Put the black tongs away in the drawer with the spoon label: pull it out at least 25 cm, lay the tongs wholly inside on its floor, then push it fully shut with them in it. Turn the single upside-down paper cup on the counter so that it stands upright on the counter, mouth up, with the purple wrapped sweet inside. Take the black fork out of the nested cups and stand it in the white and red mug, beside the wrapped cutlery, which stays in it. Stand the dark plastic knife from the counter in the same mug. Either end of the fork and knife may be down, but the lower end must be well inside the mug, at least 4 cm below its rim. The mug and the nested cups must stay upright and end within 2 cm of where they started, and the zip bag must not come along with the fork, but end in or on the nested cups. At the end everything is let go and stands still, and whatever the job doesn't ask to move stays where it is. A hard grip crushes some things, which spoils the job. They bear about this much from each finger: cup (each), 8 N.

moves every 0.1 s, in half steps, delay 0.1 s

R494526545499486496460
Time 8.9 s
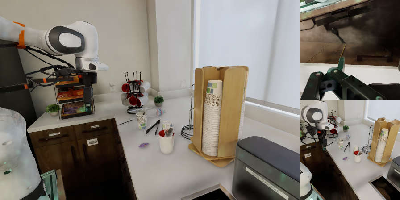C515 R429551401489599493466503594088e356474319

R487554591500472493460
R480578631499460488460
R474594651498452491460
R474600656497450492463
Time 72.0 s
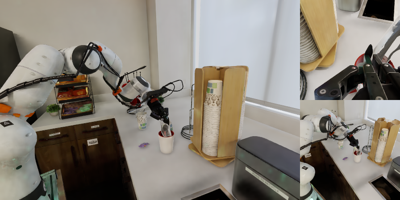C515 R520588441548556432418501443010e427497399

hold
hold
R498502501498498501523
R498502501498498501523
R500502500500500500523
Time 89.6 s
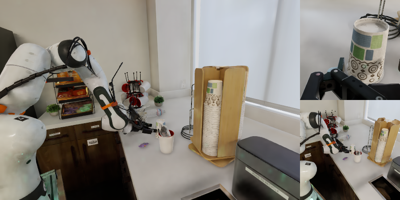C515 R503612476589531533535500406088e411493403

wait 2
R498502497
R520512503
R541520511
R559530518
R571538526
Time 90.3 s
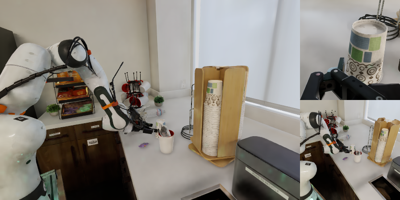C515 R506612475589531532534500406088e413494403

R567542532
R560544535
R543538533
R530532532
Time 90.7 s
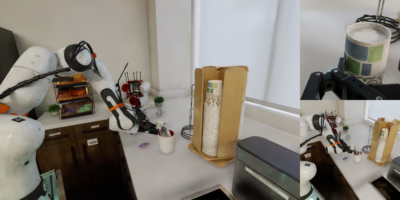C515 R515615477590531532533500406088e417498405

R518526527
R510522523
R506518518
R507516515
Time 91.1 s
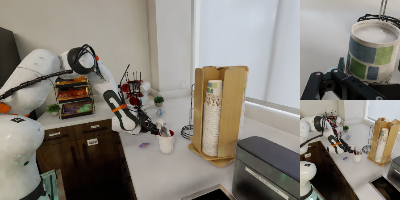C515 R517617478590531532534500406088e418501406

R505516514
R506514511
R504512509502500499483
R504506505502500499483
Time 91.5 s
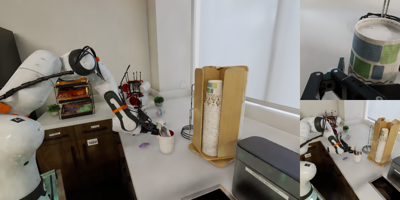C515 R517618480589531533534500406086e418502407

R502502503502500499486
hold
R499470496
R499440496
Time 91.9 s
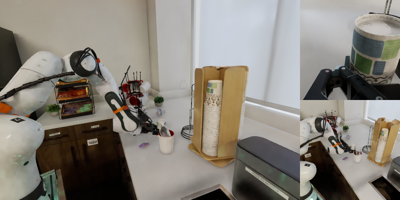C515 R517619481589530533535500406071e419502407

R499418496
R497404492
R493416488
R487434480
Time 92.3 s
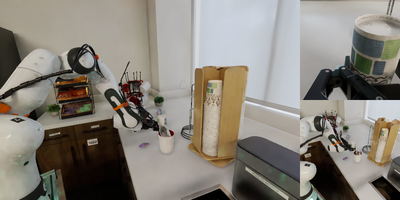C515 R519609483589529534535501406071e418499405

R486460475
R486478475
R487486477
R489488479
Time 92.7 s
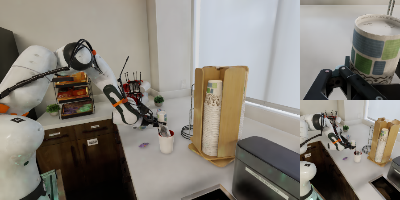C515 R519606483589529534535501406071e417496403

R488488481
R488486481
R489486483
R490488487
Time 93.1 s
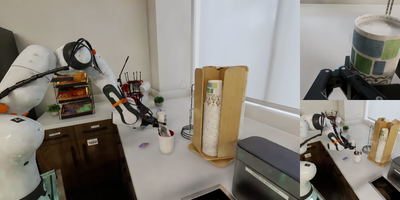C515 R518605481589530534535500406071e417495402

R494492492
R495496496
hold
hold
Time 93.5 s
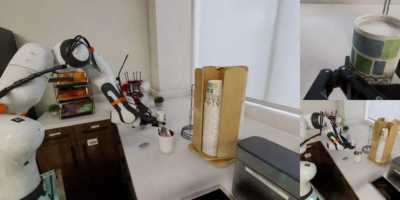C515 R517604480589530533534500406071e416493401

R502504503
R505502504
R505502504
R505502504
R504504505
R504504505
R504504505
R490500503510504500500
R477498503520506503500
R454492500538512504500
R435488494552518503500
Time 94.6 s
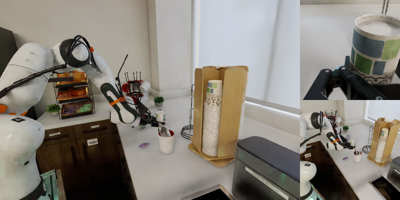C515 R516604480590530532533504406071e415493401

R406482486571524504500
R387474481585528506500
R376468476594530508500
R375464472599530507500
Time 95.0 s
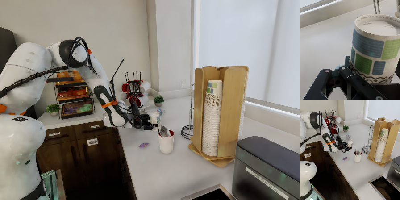C515 R502603480594520529519540411071e410492403

R382462472602528508500
R391462473603526507500
R401466475605522505500
R407468478604520504500
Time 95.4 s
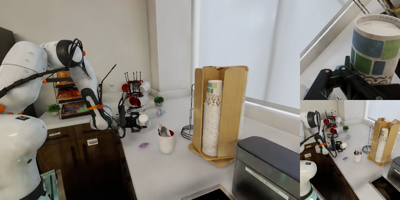C515 R485600478597510523506579439071e404491403

R415474482605518503500
R423480486607516501500
R433488491607512498500
R441496495606510497500
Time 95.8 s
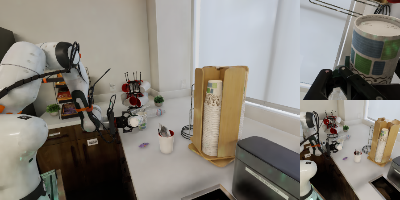C515 R474598477598503518501598478071e400492405

R450502503606506494500
R456504508607504491500
R463508514608502490500
R467512516607500488500
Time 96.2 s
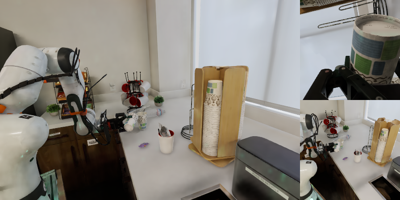C515 R466597476599493513503596529071e396496409

R471516518607498488500
R475518519607498486500
R479520519606496484500
R483522521605496483500
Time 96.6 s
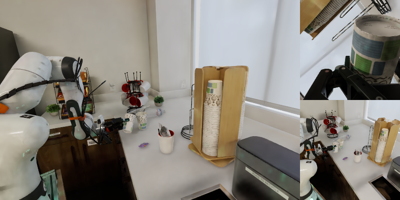C515 R462599477598482506507564576071e393506415

R485524519599494482500
R487524520592494482500
R491520517579494485500
R491516514567496486500
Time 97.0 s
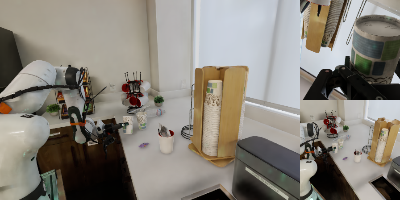C515 R461602480597474500507524597071e392516419

R493510510551498488500
R493506508538498491500
R494502505525498493500
R494500502516500495500
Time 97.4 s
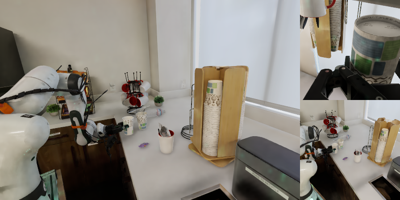C515 R460604481596472495506505600071e392522421

R494496502512500496500
R494496499509500496500
R494508499509500496500
R494522499505500496500
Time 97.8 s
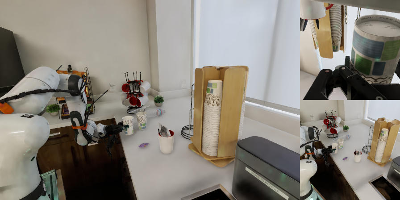C515 R460604481595471494506501600071e391524422

R494536499
R497542500
R497538500
R498532501
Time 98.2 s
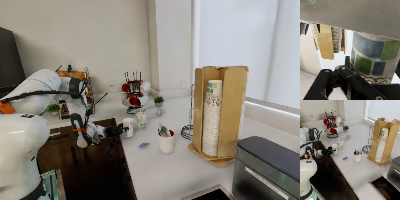C515 R460609481595470495506501600071e391528423

R498520501
R498510501
hold
hold
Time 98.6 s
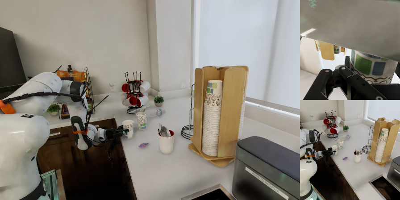C515 R460611481595469494506501600071e391531423

hold
hold
hold
hold
R500502500501500502517
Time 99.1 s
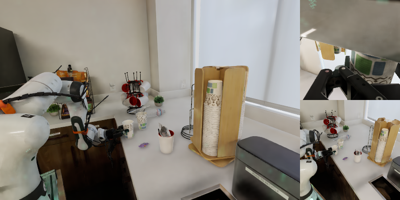C515 R460612481595469494506500600071e391531423

R500502500501500502517
R500502500501500502514
hold
R471496502
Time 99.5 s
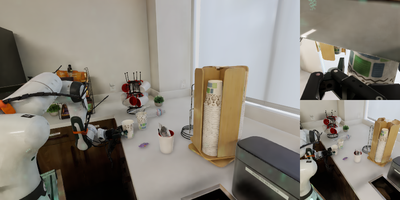C515 R459612481595470494506500600088e391531423

R438494505
R408490508
R389486510
R390484498494496515500
